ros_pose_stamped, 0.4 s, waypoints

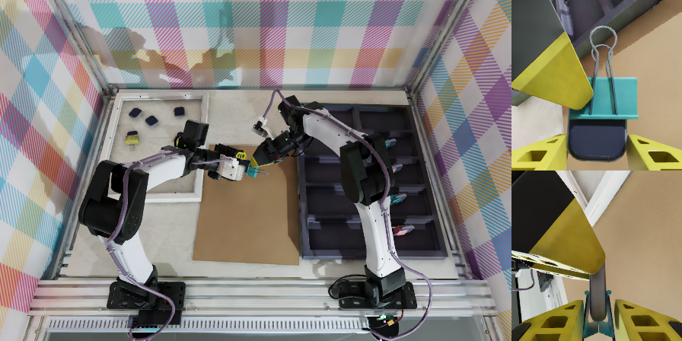R 354 15 113, -30 78 -55, 51 -35 -78, 19. L 354 56 105, 20 -80 -57, -77 24 -59, 38. Camera -167 10 960, 51 0 -86, 0 -100 -1
right_pose: {position: {x: 0.3543, y: 0.0152, z: 0.1132}, orientation: {x: -0.823, y: -0.311, z: 0.001, w: 0.475}}
right_gripper: {position: 0.0187}
left_pose: {position: {x: 0.3545, y: 0.0564, z: 0.1052}, orientation: {x: 0.426, y: -0.778, z: 0.447, w: 0.119}}
left_gripper: {position: 0.0381}

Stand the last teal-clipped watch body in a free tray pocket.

right_pose: {position: {x: 0.3534, y: 0.0143, z: 0.1123}, orientation: {x: -0.823, y: -0.311, z: 0.001, w: 0.475}}
right_gripper: {position: 0.0096}
left_pose: {position: {x: 0.3544, y: 0.0563, z: 0.1054}, orientation: {x: 0.426, y: -0.777, z: 0.447, w: 0.119}}
left_gripper: {position: 0.0688}
